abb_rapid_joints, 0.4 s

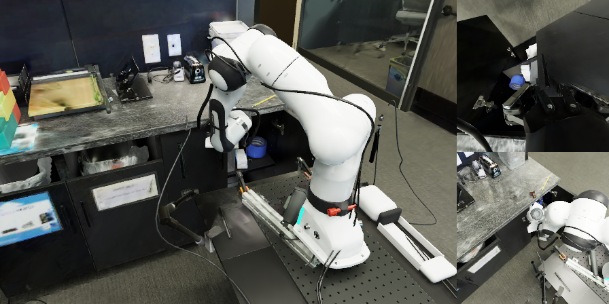R joints 39 59 -28 -111 -5 186 54, 658 109 239, 43 -18 -88, 35 94 -3, 40. Camera -589 482 1097, 78 -25 -57, -30 -95 0
MoveAbsJ [39.4,59.2,-27.7,-111.2,-5.5,186.5,53.9], vmax, fine, tool0;
g_MoveTo 40.3;

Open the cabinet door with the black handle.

MoveAbsJ [37.8,59.4,-26.3,-109.9,-5.1,186.7,53.7], vmax, fine, tool0;
